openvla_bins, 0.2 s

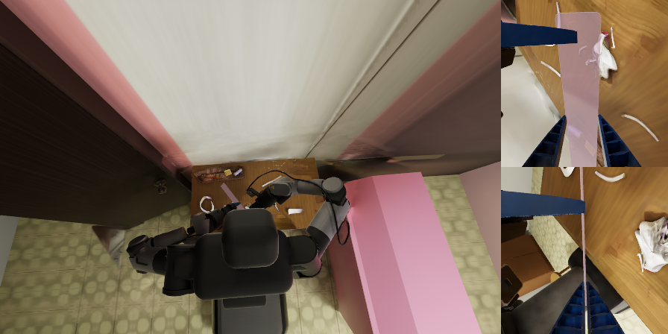R -3 273 1182, -55 64 53, 56 -19 81, 2. L -76 216 1205, 56 -19 81, -55 64 53, 37. Camera 1324, 0 -32 -95

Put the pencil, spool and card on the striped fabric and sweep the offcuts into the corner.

128 128 128 128 128 128 0 127 127 127 128 128 128 142
